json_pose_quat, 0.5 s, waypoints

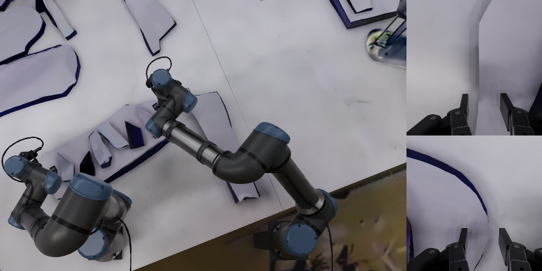R 598 125 47, 1 0 -100, 57 -82 0, 37. L 265 638 43, 0 1 -100, 53 -85 -1, 37. Camera -3 -26 1657, 27 0 -96, -1 -100 0
{"right": {"position": [0.598, 0.125, 0.047], "rotation": [0.000, -0.954, -0.300, -0.004], "gripper": 0.037}, "left": {"position": [0.265, 0.638, 0.043], "rotation": [0.003, -0.961, -0.275, 0.001], "gripper": 0.037}}

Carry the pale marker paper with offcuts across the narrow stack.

{"right": {"position": [0.597, 0.124, 0.040], "rotation": [-0.001, -0.954, -0.300, 0.000], "gripper": 0.000}, "left": {"position": [0.266, 0.637, 0.040], "rotation": [0.003, -0.962, -0.272, 0.001], "gripper": 0.000}}
